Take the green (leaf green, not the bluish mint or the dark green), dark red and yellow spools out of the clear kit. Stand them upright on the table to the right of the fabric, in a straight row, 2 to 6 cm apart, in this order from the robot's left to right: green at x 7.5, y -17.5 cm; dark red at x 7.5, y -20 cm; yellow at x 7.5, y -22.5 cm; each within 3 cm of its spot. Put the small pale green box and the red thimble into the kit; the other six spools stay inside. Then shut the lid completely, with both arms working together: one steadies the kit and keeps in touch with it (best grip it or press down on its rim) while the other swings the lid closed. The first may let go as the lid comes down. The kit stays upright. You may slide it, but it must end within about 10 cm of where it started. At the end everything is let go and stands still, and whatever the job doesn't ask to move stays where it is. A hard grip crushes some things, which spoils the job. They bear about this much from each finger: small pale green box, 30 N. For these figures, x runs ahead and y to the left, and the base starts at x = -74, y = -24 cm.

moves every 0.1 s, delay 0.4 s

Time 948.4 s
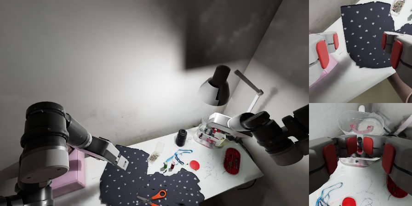C546 R585666361515585551590509458013e612537296 L459658313507598521593501464104e428608272 E500547

hold
hold
hold
hold
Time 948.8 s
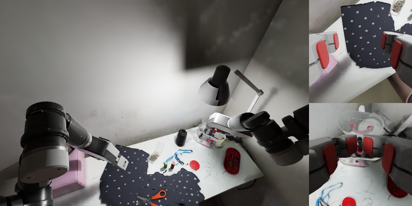C546 R585666361515585551590509458013e612537296 L459658313507598521593501464105e428608272 E500547

hold
hold
hold
hold
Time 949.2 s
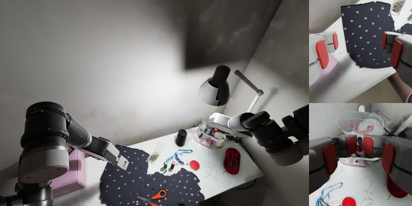C546 R585666361515585551590509458013e612537296 L459658313507598521593501464105e428608272 E500547

hold
hold
R501503500
R501506500
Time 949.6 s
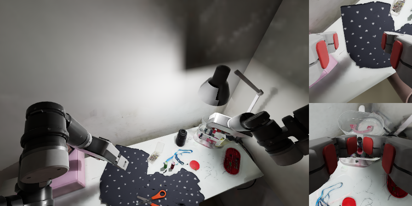C546 R585666361515585551590509458013e612537296 L459658313507598521593501464104e428608272 E500547

R501508500
R501508500
R501506499
R501506499
